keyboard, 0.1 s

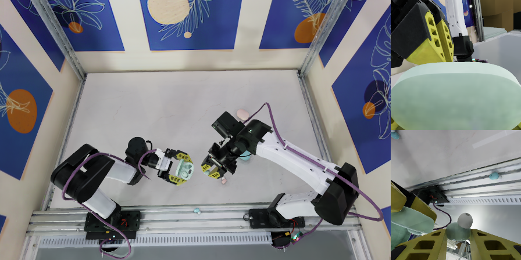R 34 773 300, -56 79 -23, 76 39 -52, 20. L -37 793 309, 94 1 -33, -33 21 -92, 58. Camera 961, -1 86 52, 100 1 0

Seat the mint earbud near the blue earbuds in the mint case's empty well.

R> a5 r5 w1 k1 q1 j1 x4 L> x40
